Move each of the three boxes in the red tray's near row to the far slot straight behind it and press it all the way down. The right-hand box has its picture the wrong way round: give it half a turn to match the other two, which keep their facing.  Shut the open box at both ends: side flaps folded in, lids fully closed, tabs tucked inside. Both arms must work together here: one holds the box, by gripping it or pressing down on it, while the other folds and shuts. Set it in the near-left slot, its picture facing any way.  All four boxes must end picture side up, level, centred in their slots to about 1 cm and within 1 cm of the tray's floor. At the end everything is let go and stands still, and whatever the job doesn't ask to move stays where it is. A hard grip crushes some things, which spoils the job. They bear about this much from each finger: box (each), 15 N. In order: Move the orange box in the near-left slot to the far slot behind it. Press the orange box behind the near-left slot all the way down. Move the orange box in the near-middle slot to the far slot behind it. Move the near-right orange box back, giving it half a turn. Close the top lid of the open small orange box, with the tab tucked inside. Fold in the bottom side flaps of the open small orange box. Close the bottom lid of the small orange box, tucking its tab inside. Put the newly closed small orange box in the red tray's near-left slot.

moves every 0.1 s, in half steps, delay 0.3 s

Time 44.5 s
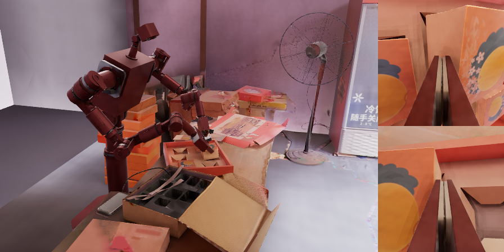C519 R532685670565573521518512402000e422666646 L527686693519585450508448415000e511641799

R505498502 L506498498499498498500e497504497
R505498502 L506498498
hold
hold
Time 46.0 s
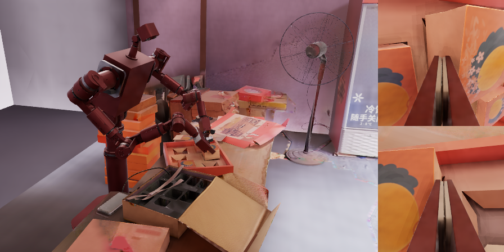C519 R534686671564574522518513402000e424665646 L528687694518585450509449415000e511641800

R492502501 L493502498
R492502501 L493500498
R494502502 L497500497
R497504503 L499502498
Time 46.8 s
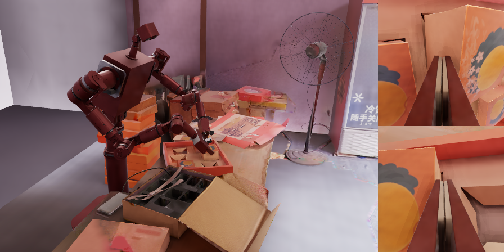C519 R533688670563574521518513402000e423665646 L527688693517585450509448415000e510642799

R501502504498500505500 L502502499
R501502502 L502502499499500503500
R501502502499498503500 L502502499499500504500
R501502504499498504500 L502502499499500504500
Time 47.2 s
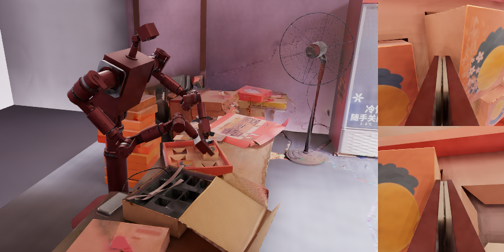C519 R533689670560577520517512402000e425664646 L527690693515585449511448415000e510642800

R503502503498500505500 L504502499499500504500
R503502503 L504502499498500505500
R501502504498500505500 L502502499498500505500
R501502504 L503502501499500504500
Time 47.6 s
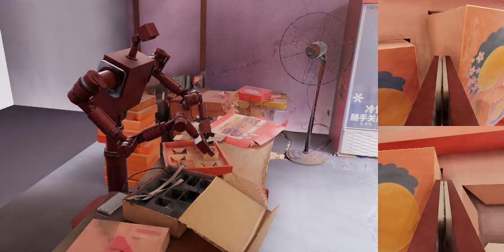C519 R533690670558579519517511402000e427663646 L527691694512585449513448415000e510642800

R503502503499500504500 L504502501499498504500
R503502503498500505500 L504502499498498505500
R501502502 L504502499
hold
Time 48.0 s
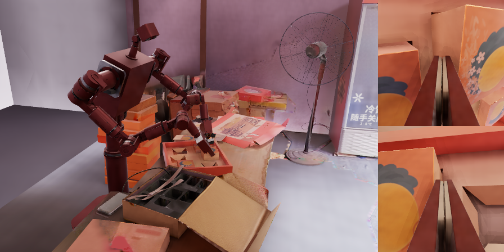C519 R533690671556581518517510402000e429662647 L528692694509586449515448416000e510642801

hold
hold
hold
R501512502 L499510498
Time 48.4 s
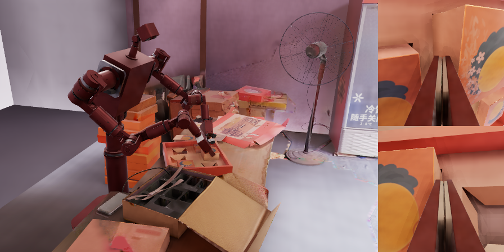C519 R534690671554582517516509402000e430661647 L528692694508585448515448416000e510642801

R501522502 L499520498
R499516503 L502514499
R499510503 L502508499
R500510500 L501508497
R499508498 L500504500
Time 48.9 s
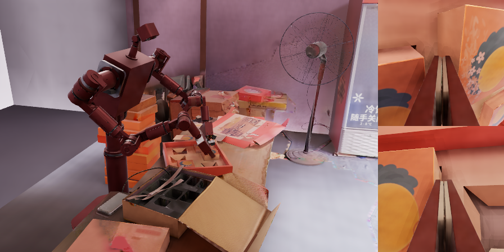C519 R534693671554582517516509402000e430661647 L528695694508585448516448416000e509643801

R499502498 L499500503
R501490496 L500490511
R502482493 L499482515
R502466493 L498464524
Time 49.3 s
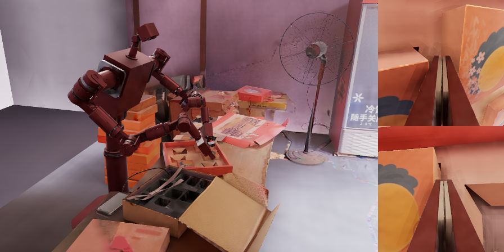C519 R534694671554582517516510402000e429661647 L528696694508585448516447416000e509644802

R502450493 L496450531
R502468495 L500468519
R502490499 L502492506
hold
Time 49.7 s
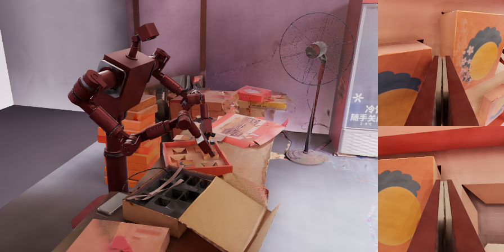C519 R534690670553583518517510402000e430661646 L527690697508585447515447417000e510643805

hold
R489496493501510502500
R479492488501520504500
R477490489499522504500
R487494494499512503500
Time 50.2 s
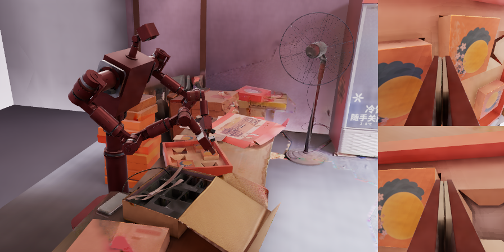C519 R534686670554582517515510402000e432660647 L527687699508584447515446417000e511642806

R485496493500512500500
R477496489501520502500
R474494488501522504500
R485496493501512502500
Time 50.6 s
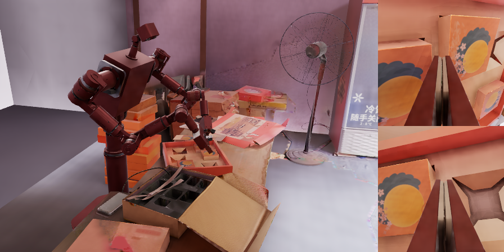C519 R530685668554584510502511401000e430660649 L527687699508584447515446417000e511642806

R485498493500512500500
R477498489501520502500
R474498488499522504500 L499500498
R485498493499512503500e500502494
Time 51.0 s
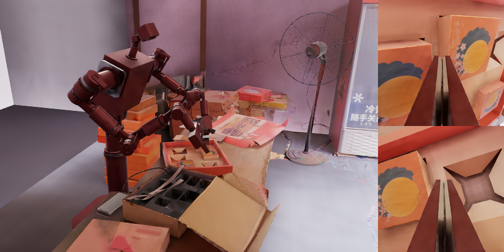C519 R526684666554584504489512401000e428661651 L527687699508584447515446417000e511642806

R485498493501512502500e499504490 L497496491498502501500
R478498487501520502500 L494492483
R474498488501522502500 L493490479
R483498493501512502500 L495494485
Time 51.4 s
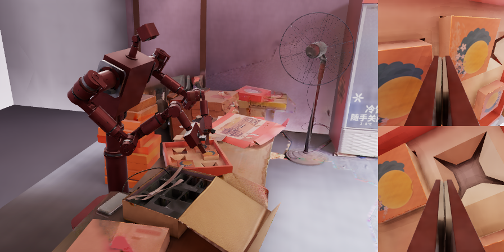C519 R521683664552585498477512403000e426662653 L527687699508584447516447417000e511642806

R485500493499514503500 L495496485496500501500
R479500488499520503500 L493496479
R474498488501522502500e498504494 L491494476497500499500
R483498493501514502500e501504485 L494496483
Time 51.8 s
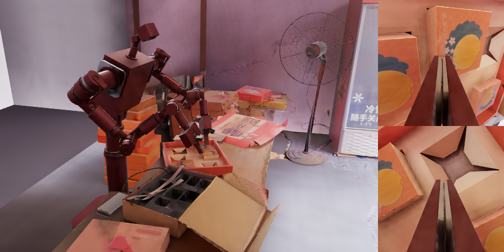C519 R517683662550586491464512407000e425663654 L526686695507584446515446417000e511641803

R484500491499512503500 L495498485497500499500
R479500488501518502500 L493496479
R474500486501522502500 L491496474496500499500
R482502492501514502500 L494498483
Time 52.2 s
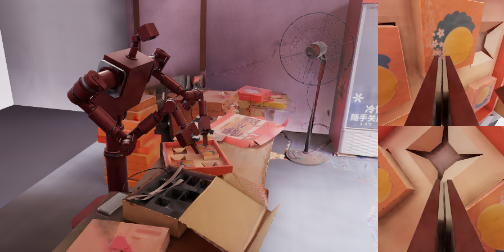C519 R513683660547587485452511413000e424663654 L524685692507583445515444418000e511641801

R483502493501514502500 L495498485
R477500489501520502500e504500492 L493498479
R474500488501522504500e505500490 L491498474496500501500
R486500490499512503500 L494498483
